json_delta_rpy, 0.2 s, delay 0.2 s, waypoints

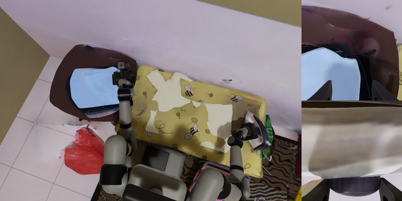R 458 -542 66, 34 -81 -48, 91 42 -8, 47. L 489 379 230, 67 42 -61, 42 -89 -16, 38. Camera 119 58 1181, 27 9 -96, 33 -94 0

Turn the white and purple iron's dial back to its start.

{"right": {"position": {"x": 3.0, "y": 0.0, "z": 1.8}, "rotation": {"roll": -0.1, "pitch": -0.3, "yaw": -8.4}, "grip": 0.40}, "left": {"position": {"x": 0.1, "y": -0.1, "z": -0.2}, "rotation": {"roll": -0.1, "pitch": -0.3, "yaw": 0.2}, "grip": 0.43}}
